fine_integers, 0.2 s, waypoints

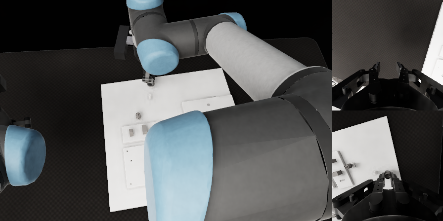R 670 31 57, 0 0 -100, 99 -10 0, 14. L 422 331 141, 0 0 -100, 28 -96 0, 42. Camera 153 -8 760, 50 0 -87, -1 -100 0
67031,3130,5689,-23308,-21059,-16,1450,42176,33105,14094,31078,4510,-30,4231

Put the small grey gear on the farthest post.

67036,3029,5513,-23313,-21060,-25,33,42167,33108,14089,31080,4525,-32,4233
